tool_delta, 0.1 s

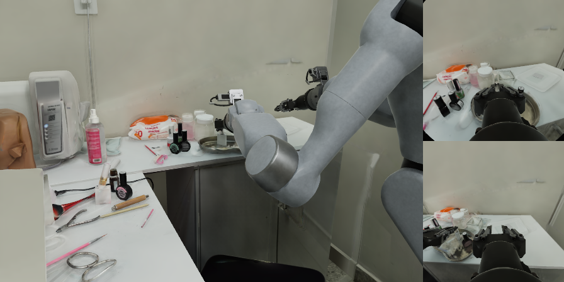R 244 309 1258, -40 37 84, 90 0 43, 34. L 39 370 1236, -18 37 91, 98 -1 20, 13. Camera 438, 0 32 95, 100 0 0

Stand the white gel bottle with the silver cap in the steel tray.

R500500500500500500501 L499500500500499500521
